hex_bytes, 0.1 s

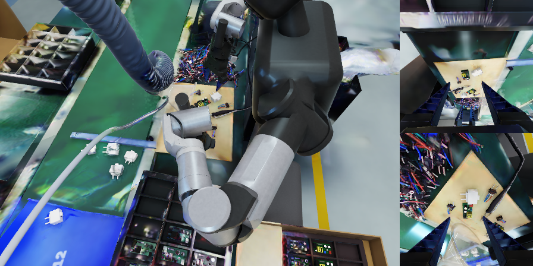R 59 817 788, -11 99 -8, 59 0 -81, 79. L -14 777 443, 5 97 25, -98 0 20, 80. Camera 916, 0 84 54, 100 0 0

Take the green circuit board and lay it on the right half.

done
